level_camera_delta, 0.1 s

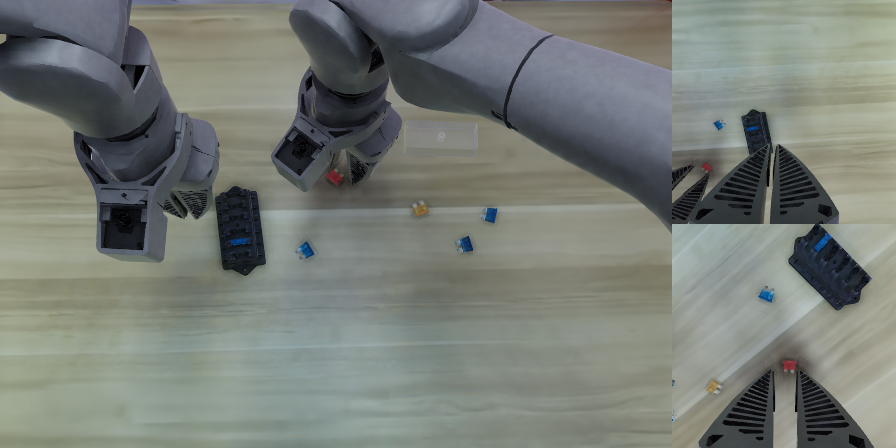R 25 760 280, 1 100 0, -78 1 62, 29. L -144 665 198, 0 100 0, -100 0 4, 6. Base. Camera 786, 2 96 26, 100 -2 0

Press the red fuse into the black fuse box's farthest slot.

R499499501500500500501 L500500500500500500499 B500500500
